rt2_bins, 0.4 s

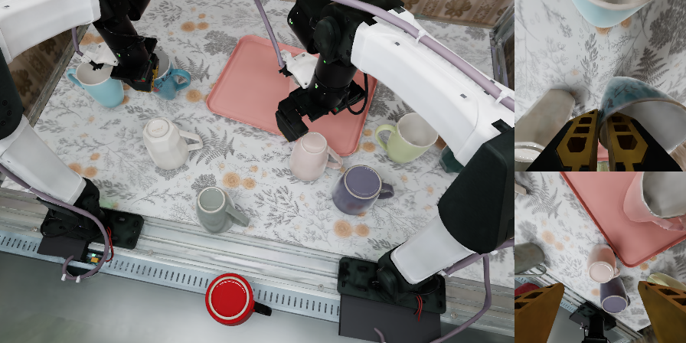R 242 -101 164, 6 7 -100, 72 -69 -1, 92. L 303 257 104, 8 -5 -100, 100 0 8, 6. Camera -119 -67 701, 40 8 -91, 20 -98 0

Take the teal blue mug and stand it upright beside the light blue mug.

0 127 127 124 127 130 128 0 128 128 124 128 128 129 255
